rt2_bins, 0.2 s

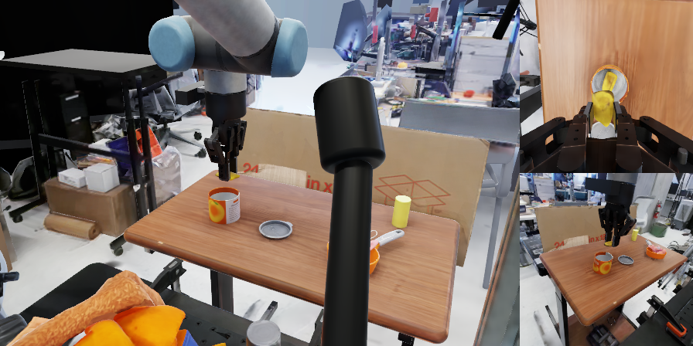R 614 155 120, 0 0 -100, 99 11 0, 23. Camera 3 -262 446, 79 45 -42, 49 -87 0

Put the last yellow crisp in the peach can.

0 130 132 124 128 128 128 231
